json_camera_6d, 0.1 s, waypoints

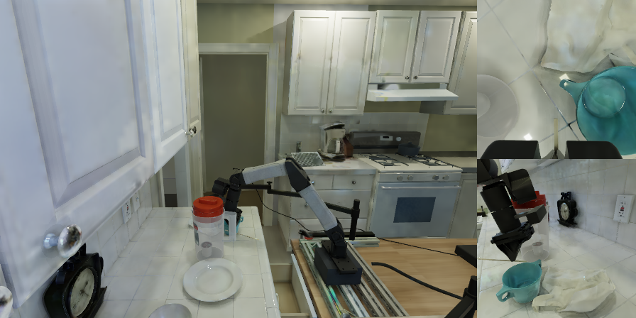R -23 320 1105, -23 92 33, 53 -16 83, 2. Camera 871, 0 -97 -26
{"arm": {"position": [-0.023, 0.320, 1.105], "rotation": [-0.814, -0.368, 0.451, 0.533, -0.160, 0.831], "gripper": 0.002}}

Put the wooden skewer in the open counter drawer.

{"arm": {"position": [-0.022, 0.282, 1.107], "rotation": [-0.798, -0.422, 0.430, 0.537, -0.174, 0.826], "gripper": 0.000}}
